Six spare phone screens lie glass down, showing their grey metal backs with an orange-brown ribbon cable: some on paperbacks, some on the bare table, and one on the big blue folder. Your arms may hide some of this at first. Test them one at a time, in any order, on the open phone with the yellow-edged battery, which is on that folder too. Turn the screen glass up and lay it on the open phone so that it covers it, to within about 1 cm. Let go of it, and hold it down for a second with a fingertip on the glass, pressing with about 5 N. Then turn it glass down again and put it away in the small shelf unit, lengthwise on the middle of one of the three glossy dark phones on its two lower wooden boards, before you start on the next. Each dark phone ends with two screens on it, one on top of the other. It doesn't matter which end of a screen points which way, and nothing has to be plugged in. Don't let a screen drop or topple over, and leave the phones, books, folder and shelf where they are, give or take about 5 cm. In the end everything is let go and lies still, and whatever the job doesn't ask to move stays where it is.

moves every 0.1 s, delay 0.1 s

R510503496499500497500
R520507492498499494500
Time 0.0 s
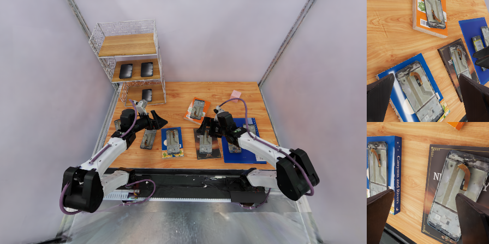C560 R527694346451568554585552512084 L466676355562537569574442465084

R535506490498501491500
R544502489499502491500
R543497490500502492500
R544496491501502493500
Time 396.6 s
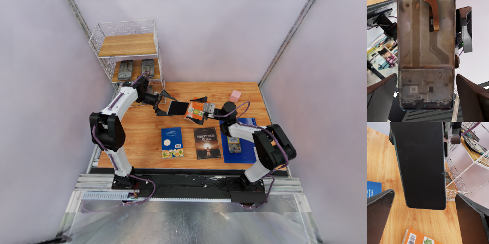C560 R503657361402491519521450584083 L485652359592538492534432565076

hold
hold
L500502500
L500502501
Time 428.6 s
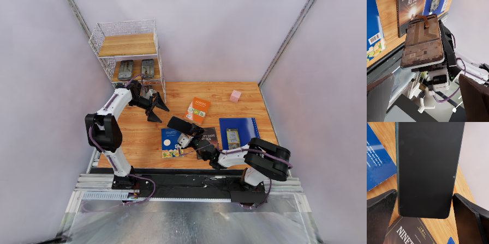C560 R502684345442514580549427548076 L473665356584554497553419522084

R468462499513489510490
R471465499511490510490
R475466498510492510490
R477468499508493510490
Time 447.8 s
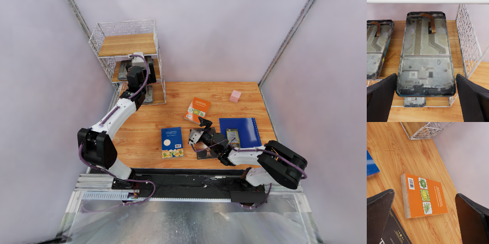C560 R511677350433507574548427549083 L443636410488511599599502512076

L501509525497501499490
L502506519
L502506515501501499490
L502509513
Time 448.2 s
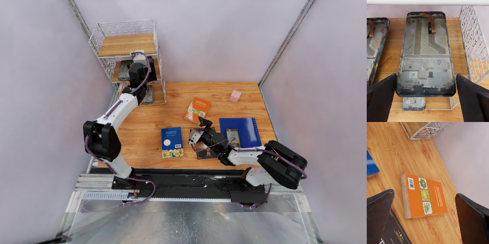C560 R511677350433507574548427549083 L443639415488515598599502512076

L502511512
L502510511
L502512510
L501516509500501499490
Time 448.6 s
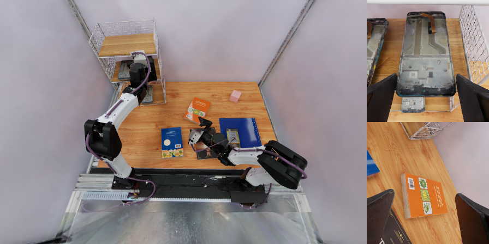C560 R511677350433507574548427549083 L443639417488514598599501512076

L501520508
L501521508498501500490
L501520508
L502516508
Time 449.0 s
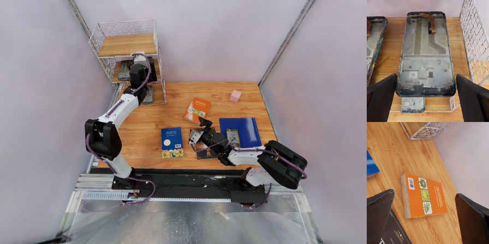C560 R511677350433507574548427549083 L443641417488514598599501512076

L502515507
L502513507
L502513507
L502512507
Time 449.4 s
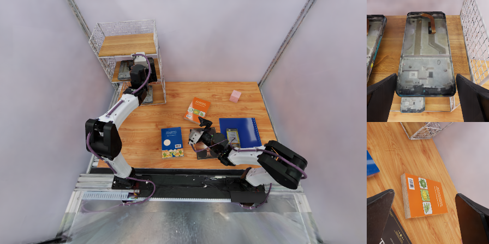C560 R511677350433507574548427549083 L443642417488515598599501512076

L502512507
L502512506
L501509504
L500503502
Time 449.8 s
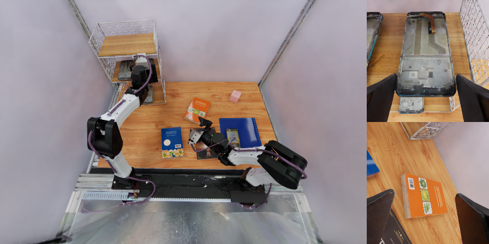C560 R511677350433507574548427549083 L443644418489515598599502511076

hold
hold
hold
hold
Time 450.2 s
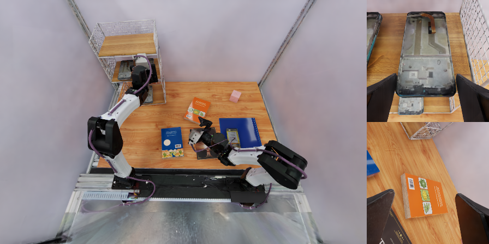C560 R511677350433507574548427549083 L443645419489515598599501511076

hold
L500500499499500500514
L500500499499500500509
L500500499499500500508
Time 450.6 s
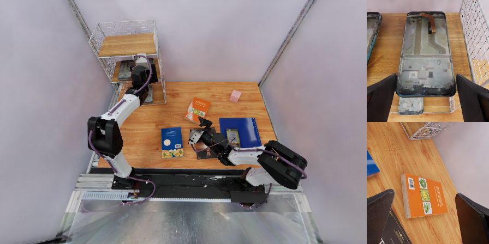C560 R511677350433507574548427549083 L443645419489515598599501511080

hold
L500495499
L499489499
L501479494
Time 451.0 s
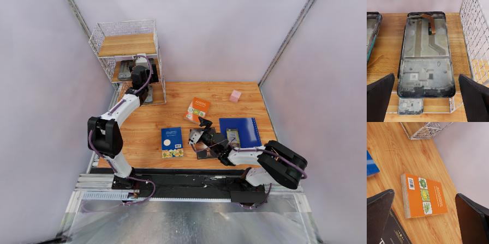C560 R511677350433507574548427549083 L443645419489515598599501511084

L503469490501499500500
L503473479501499500500
L503480469499498500500
L502479456
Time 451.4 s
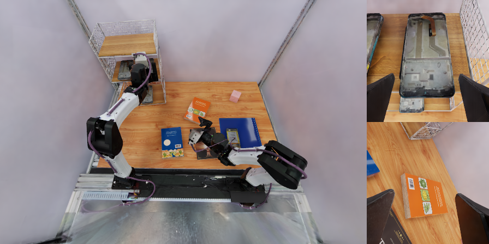C560 R511677350433507574548427549083 L443643418489517598599502511084

L503479448
L502484456
L501487456499498501500
L500491455499497501500
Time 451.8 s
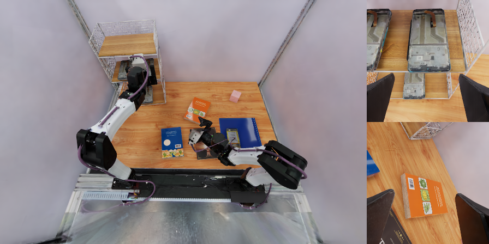C560 R511677350433507574548427549083 L444637406488516598599501512084

L501498453497497501500
L502497449498497501500
L501494451499497501500
L501497455499497501500
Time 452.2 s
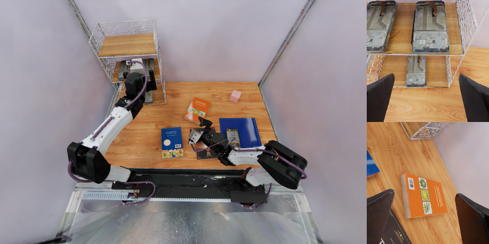C560 R511677350433507574548427549083 L445635393487516598599501513084

L500500462498498501500
L500502469
L501503474498499501500
L502503477
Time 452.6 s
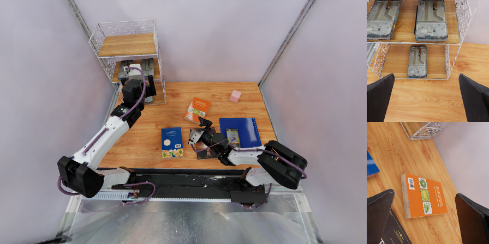C560 R511677350433507574548427549083 L445633384487515598599500513084

L503503480
L502502482499500501500
L501502483
L501502484
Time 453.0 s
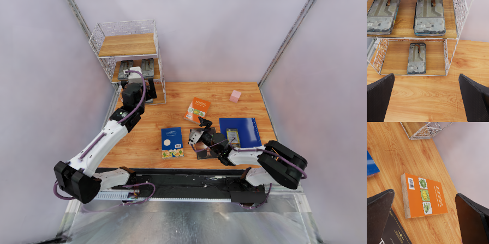C560 R511677350433507574548427549083 L447633379488515598599500512084

L501501487
L502501488499500501500
L502503489499501501500
L501503490
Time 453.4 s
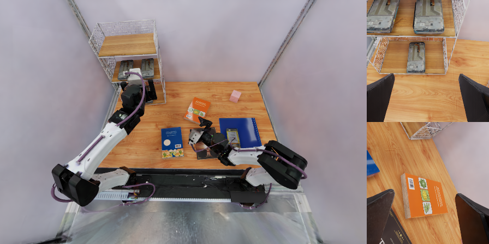C560 R511677350433507574548427549083 L447632377488514598599500512084

L501502491
L501501492
L501502493
L501503493
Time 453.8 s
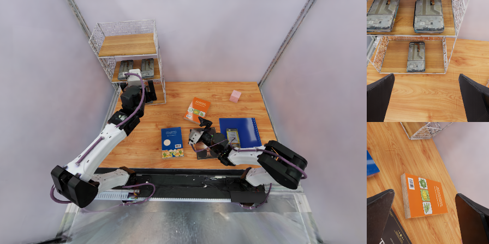C560 R511677350433507574548427549083 L447632376489514598599500512084

L501503493
L501502494
L500501497
L499502499
L499502500
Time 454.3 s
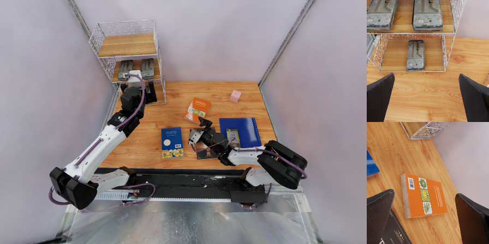C560 R511677350433507574548427549083 L448633374489515598599500511084

hold
hold
hold
hold
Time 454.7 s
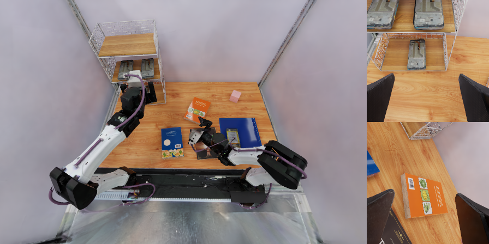C560 R511677350433507574548427549083 L447633374489515598599501511084

hold
hold
hold
hold
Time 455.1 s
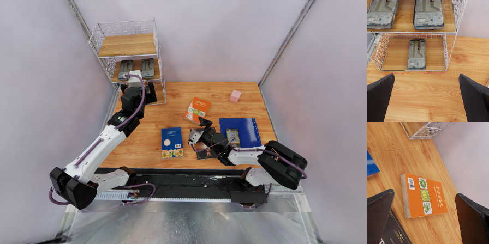C560 R511677350433507574548427549083 L447633374489515598599501511084

hold
hold
hold
hold
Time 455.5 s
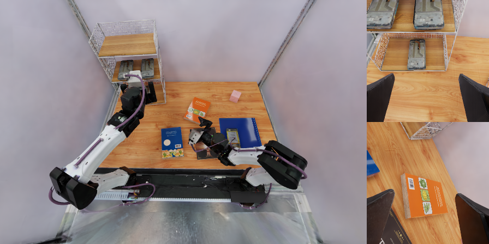C560 R511677350433507574548427549083 L447633374489515598599501511084

hold
hold
hold
hold
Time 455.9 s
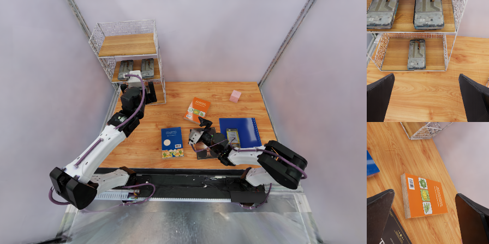C560 R511677350433507574548427549083 L447633374489515598599501511084

done
